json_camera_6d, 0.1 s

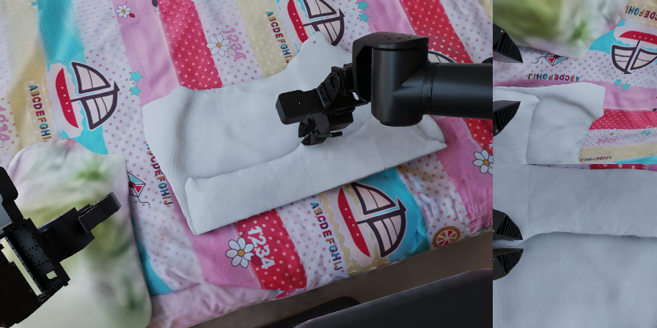R 130 -59 931, -23 37 90, -32 -90 29, 10. L -241 72 720, 19 -28 94, 85 -43 -30, 45. Camera 929, 0 -31 -95
{"right": {"position": [0.130, -0.059, 0.931], "rotation": [-0.917, 0.223, -0.329, -0.324, -0.900, 0.292], "gripper": 0.010}, "left": {"position": [-0.241, 0.072, 0.720], "rotation": [-0.485, -0.860, -0.155, 0.853, -0.428, -0.299], "gripper": 0.045}}

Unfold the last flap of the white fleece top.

{"right": {"position": [0.135, -0.065, 0.886], "rotation": [-0.911, 0.239, -0.336, -0.322, -0.922, 0.215], "gripper": 0.000}, "left": {"position": [-0.241, 0.072, 0.720], "rotation": [-0.487, -0.860, -0.155, 0.852, -0.429, -0.299], "gripper": 0.046}}
